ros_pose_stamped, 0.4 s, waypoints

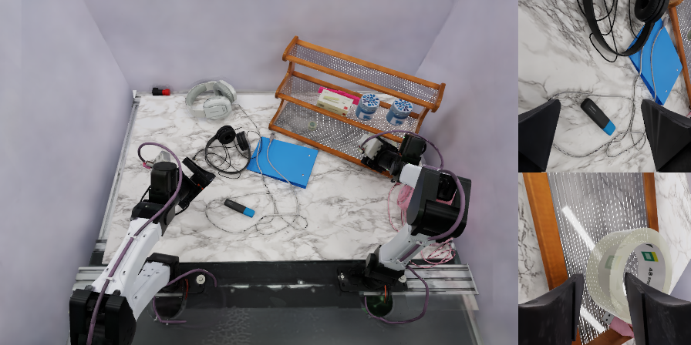R 421 -376 56, 76 32 -57, 65 -48 59, 44. L 268 216 123, 77 -23 -60, 32 -68 66, 89. Camera -167 45 956, 49 -1 -87, -1 -100 1
right_pose: {position: {x: 0.4207, y: -0.3765, z: 0.0558}, orientation: {x: 0.730, y: 0.500, z: 0.456, w: 0.093}}
right_gripper: {position: 0.0437}
left_pose: {position: {x: 0.2683, y: 0.2158, z: 0.1230}, orientation: {x: 0.842, y: 0.300, z: 0.362, w: 0.263}}
left_gripper: {position: 0.0894}

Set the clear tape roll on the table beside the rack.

right_pose: {position: {x: 0.4202, y: -0.3762, z: 0.0554}, orientation: {x: 0.733, y: 0.497, z: 0.456, w: 0.090}}
right_gripper: {position: 0.0389}
left_pose: {position: {x: 0.2684, y: 0.2157, z: 0.1230}, orientation: {x: 0.842, y: 0.300, z: 0.362, w: 0.263}}
